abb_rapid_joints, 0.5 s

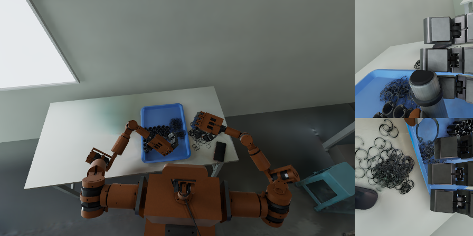R joints 146 -57 -132 -92 -65 -36 112, 511 -119 236, 13 -9 -99, -95 -30 -10, 34, tips -132 -54 130, -138 -98 127, -109 -120 126, -87 -145 113. L joints -127 -70 -61 71 -92 -97 -20, 506 138 131, 95 -9 -30, -3 -98 19, 17, tips -136 64 124, -126 98 122, -88 110 116, -65 133 105. Camera -166 12 1399, 56 4 -83, 6 -100 0
T_ROB_R: MoveAbsJ [145.9,-57.3,-132.1,-91.6,-65.0,-36.1,112.3], vmax, fine, tool0;
T_ROB_R: g_MoveTo 33.7;
T_ROB_R: Set_thumb [-132.3,-54.4,130.2];
T_ROB_R: Set_index [-138.3,-98.1,127.3];
T_ROB_R: Set_middle [-108.8,-120.4,126.1];
T_ROB_R: Set_ring [-86.6,-145.4,113.4];
T_ROB_L: MoveAbsJ [-126.6,-70.4,-60.7,71.2,-91.7,-96.9,-19.7], vmax, fine, tool0;
T_ROB_L: g_MoveTo 17.1;
T_ROB_L: Set_thumb [-136.2,64.2,123.9];
T_ROB_L: Set_index [-125.8,98.1,122.3];
T_ROB_L: Set_middle [-88.1,109.7,116.2];
T_ROB_L: Set_ring [-64.6,133.3,104.7];

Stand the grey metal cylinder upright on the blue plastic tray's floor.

T_ROB_R: g_MoveTo 32.8;
T_ROB_R: Set_thumb [-132.1,-54.4,130.2];
T_ROB_R: Set_index [-138.3,-98.1,127.4];
T_ROB_R: Set_middle [-109.0,-120.5,126.2];
T_ROB_R: Set_ring [-86.7,-145.5,113.4];
T_ROB_L: MoveAbsJ [-119.2,-71.6,-61.7,83.9,-83.8,-79.6,-36.0], vmax, fine, tool0;
T_ROB_L: g_MoveTo 16.1;
T_ROB_L: Set_thumb [-135.9,63.8,124.4];
T_ROB_L: Set_index [-125.6,98.1,123.1];
